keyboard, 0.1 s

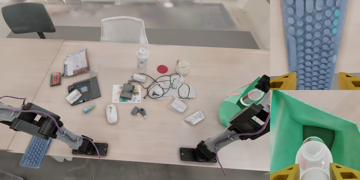R 672 651 407, 36 88 31, 68 -2 -73, 28. L -569 781 241, 5 100 3, 100 -5 -7, 42. Camera 912, 0 85 53, 100 0 0

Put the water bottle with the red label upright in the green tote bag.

R> d2 f8 w1 x23
